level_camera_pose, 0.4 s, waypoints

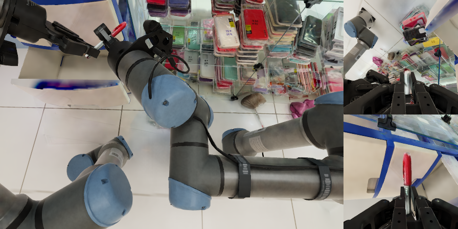R -164 364 328, -54 39 75, 38 91 -19, 13. L -201 373 302, 60 80 11, -57 32 76, 12. Camera 945, 0 94 33, 100 -1 0
R459591332446539575538591481013 L450593325560580511443532576012

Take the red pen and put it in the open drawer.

R459591332445539574538591481040 L450593325559580511443532575000
